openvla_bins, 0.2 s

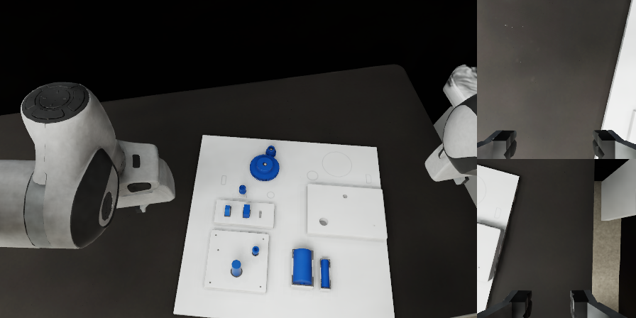R 401 28 712, 0 54 84, 98 -16 10, 30. L -201 83 689, -2 52 86, 99 -12 10, 62. Camera 765, 0 -53 -85

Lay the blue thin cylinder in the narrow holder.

128 128 128 128 128 128 104 128 129 128 129 129 130 208
